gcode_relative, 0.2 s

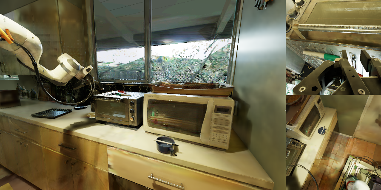R 665 130 304, 65 -27 -71, 10 96 -27, 29. Camera 33 -602 431, 86 49 -17, 49 -87 0

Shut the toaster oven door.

G91 G1 X-13.4 Y-2.9 Z7.1 A-0.3 B2.4 C0.0 S69.9
